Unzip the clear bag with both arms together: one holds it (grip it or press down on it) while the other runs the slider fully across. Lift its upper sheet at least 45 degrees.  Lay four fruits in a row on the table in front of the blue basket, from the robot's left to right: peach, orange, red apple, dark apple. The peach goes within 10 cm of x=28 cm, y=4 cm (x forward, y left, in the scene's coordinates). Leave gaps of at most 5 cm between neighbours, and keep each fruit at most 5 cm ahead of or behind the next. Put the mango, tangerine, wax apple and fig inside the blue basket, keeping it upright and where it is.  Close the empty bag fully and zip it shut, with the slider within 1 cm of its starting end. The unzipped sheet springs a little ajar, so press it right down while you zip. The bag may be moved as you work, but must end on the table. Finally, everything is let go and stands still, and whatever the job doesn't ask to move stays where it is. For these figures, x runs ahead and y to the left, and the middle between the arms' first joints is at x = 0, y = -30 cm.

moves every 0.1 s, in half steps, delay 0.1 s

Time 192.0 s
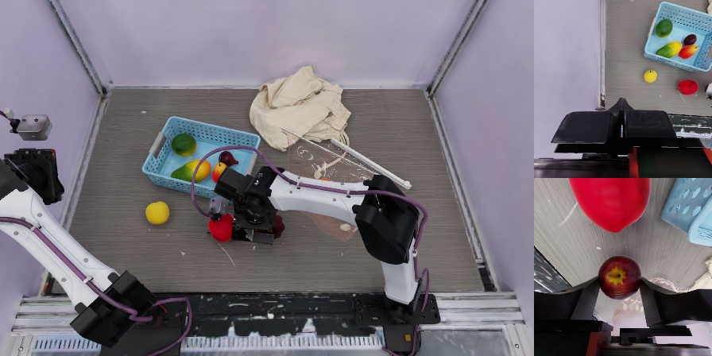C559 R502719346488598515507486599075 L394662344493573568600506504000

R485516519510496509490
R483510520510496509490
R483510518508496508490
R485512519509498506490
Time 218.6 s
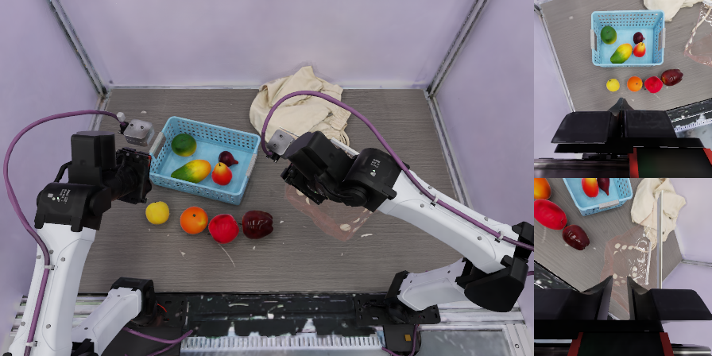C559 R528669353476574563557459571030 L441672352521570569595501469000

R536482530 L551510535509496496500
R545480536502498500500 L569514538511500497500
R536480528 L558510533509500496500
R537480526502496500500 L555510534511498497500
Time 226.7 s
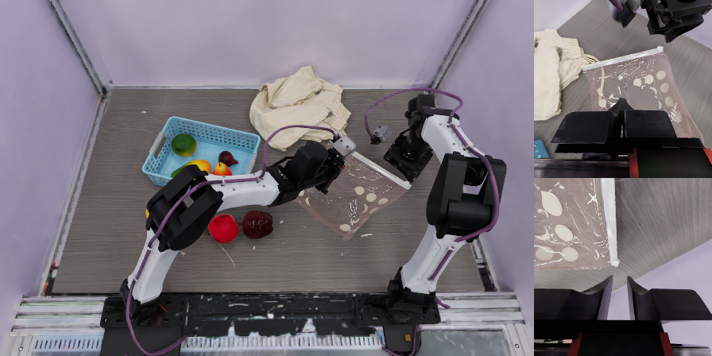C559 R604715383506599515561484578030 L551710383572544553558501419000

R483528502500498500470 L494520492494500507500
R479534501500498500482 L494520492495500505500
R481546495 L494520492495500505500
R483548492 L494520492495500505500
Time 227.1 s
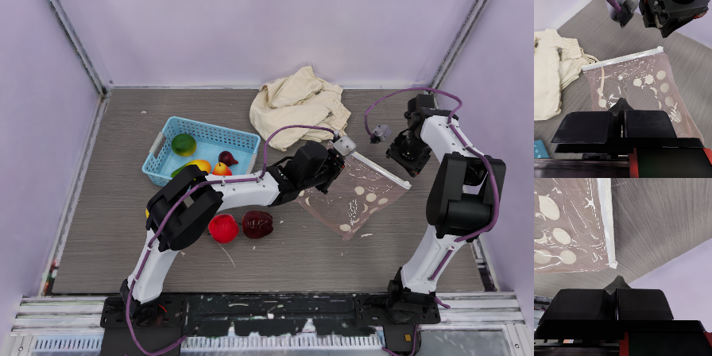C559 R603716384507598517561482577000 L551710383572544553559501419000

R488544491 L494520492495500505500
R492542492 L494520492495500505500
R492540492 L494520492495500505500
R492536490 L494520492495500505500
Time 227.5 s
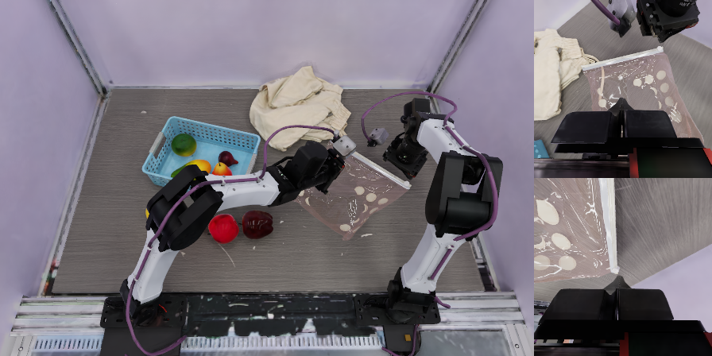C559 R603720385507598518561482577000 L551710383572544553559501419000

R490534489 L494520492495500505500
R491534487 L494520492495500505500
R491534487 L494522492494500507500
R491534485494500500500 L494522492494500507500
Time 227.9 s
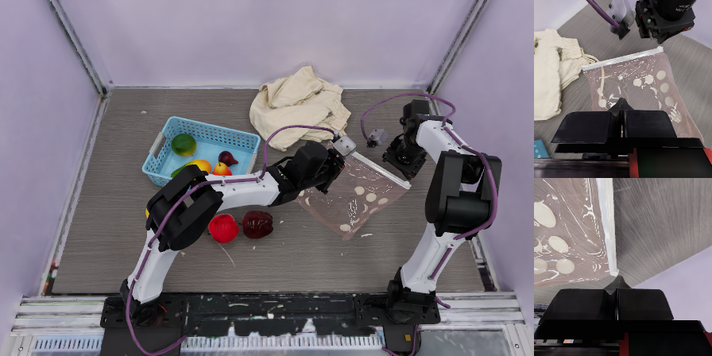C559 R603721385507598518561481577000 L551710383572544553559501419000

R491534485494500500500 L494520492495500505500
R491534485494500500500 L494520492495500505500
R491530485494500500500 L494520492495502505500
R491528485494500500500 L494522492495502505500
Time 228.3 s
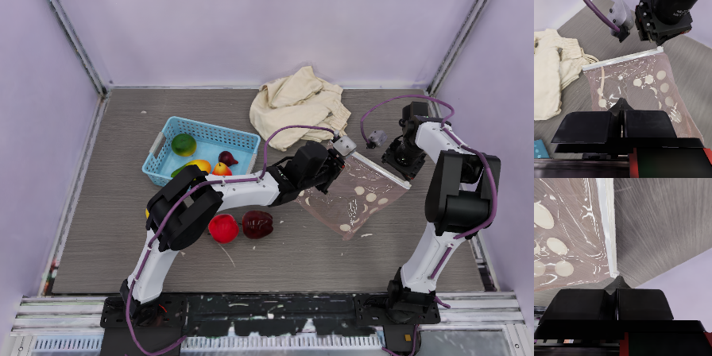C559 R603722385507598518561481577000 L551710383572544553559501419000

R491526485494500500500 L494522492495500505500
R491526485494500500500 L494520492495500505500
R492526484494500500500 L494520492495500505500
R491522485494500500500 L494520492495502505500
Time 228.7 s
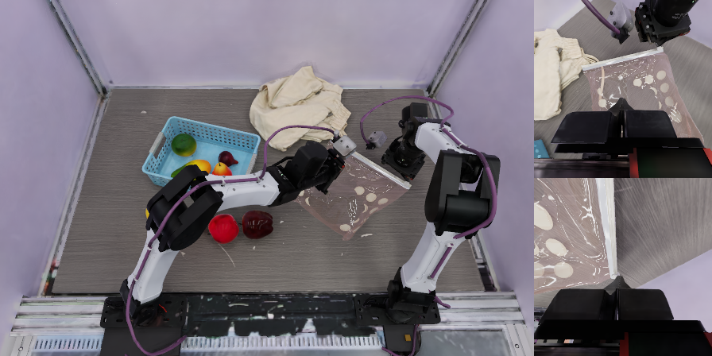C559 R603723385507598518561481577000 L551710383572544553559501419000

R493518486494500500500 L494522492494502507500
R493516486493500502500 L492522492494500507500
R493514486493500502500 L492522492494500507500
R493514488493500504500 L492524492494500507500
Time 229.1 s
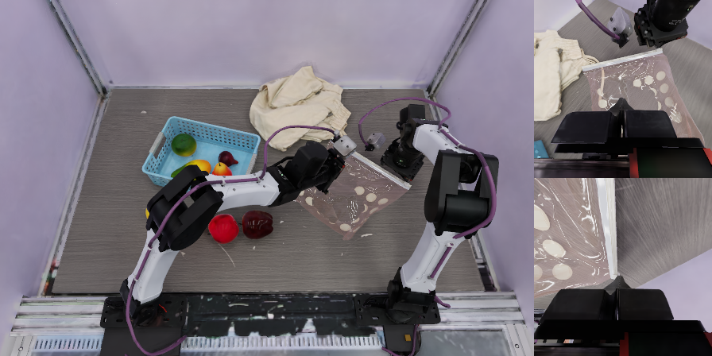C559 R603724385509598519560480577000 L551710383573543553559501419000

R493512488493500504500 L492524492494500507500
R491512487493500504500 L492524492494500507500
R492508490495500505500 L490526491494500509500
R492504490495500505500 L488528491492500508500
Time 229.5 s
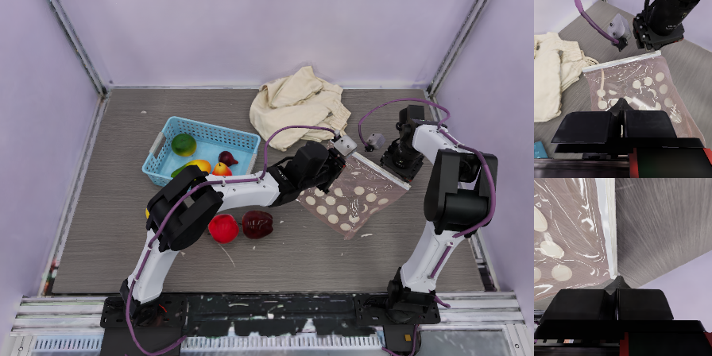C559 R603725385509598518560480577000 L552709383573542553558501419000

R492504490 L488528491491500510500
R492504490 L488528491491500510500
R492504490 L488528491491500510500
R494502492 L488530491491500510500
R494502492 L488530491491500510500
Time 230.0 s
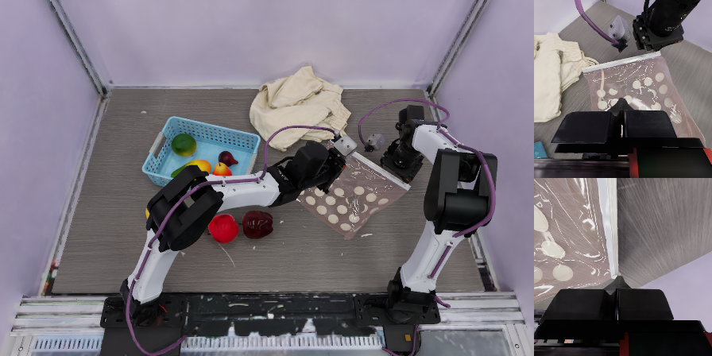C559 R603725384509598517561481577000 L552709383573542553558501419000

R495502495 L488528491491500510500
R495502497 L488528491491500510500
R497500497 L488530491491500510500
L488530491491500510500
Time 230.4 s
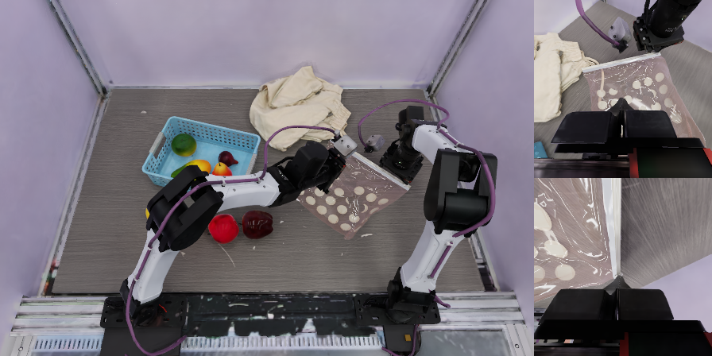C559 R602725384508598516561482577000 L552709383573542553558501419000

L488530491491500510500
L488530491491500510500
L488530491491500510500
R501498504 L488530491491500510500
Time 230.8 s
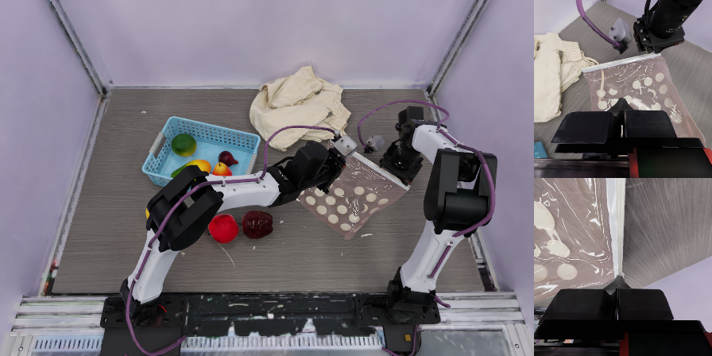C559 R602726383507599515561484578000 L552709383573542553558501419000

R501498504 L488530491491500510500
R502498507 L488528491491500510500
R502498507 L488528491491500510500
R502500507 L488528491491500510500
R502504507 L488528491491500510500
R502504507 L488530491491500510500
R503504505 L488530491491500510500
R496504507 L488528491491500510500
R491502510 L488530491491500510500
R483502518503500497500 L488528491491500510500
R475500527 L488530491491500510500
R464498536507500496500 L485530492491500510500
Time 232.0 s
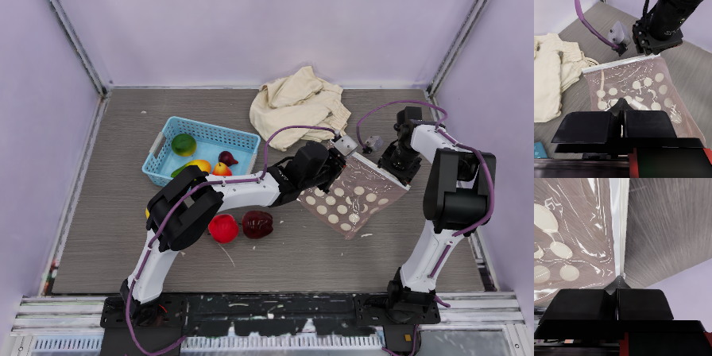C559 R600726384507599515561484578000 L552709383573542553558501419000

R460496544507500496500 L485532492491500510500
R453496548510502494500 L485532492491500510500
R448496553510502494500 L485532492491500510500
R445494556512504495500 L485532492491500510500
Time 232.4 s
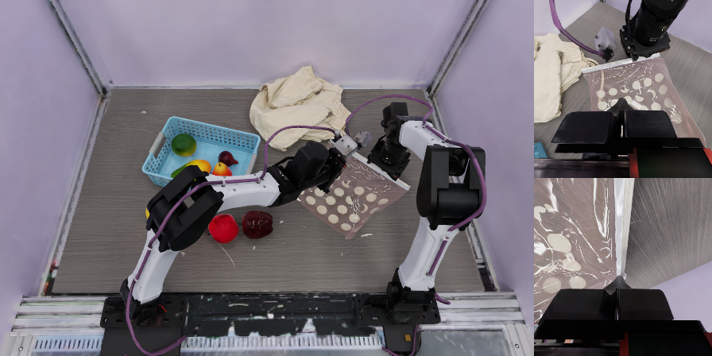C559 R594726389508598517559482579000 L552709383573542553558501419000

R443494556512504495500 L485532492491500510500
R443494556511504497500 L485532492491500510500
R443494556511504497500 L486530490491500510500
R443496556511504497500 L487530493492500508500
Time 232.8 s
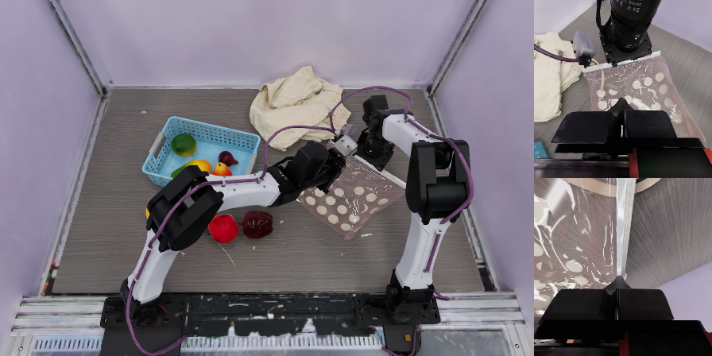C559 R583725397509597521558478578000 L552709383573543553559501419000

R445498556511504497500 L487528493492500508500
R445500556513504497500 L489524493492502506500
R447500555514504495500 L491522494494502507500
R447498555512504495500 L491522494494502507500
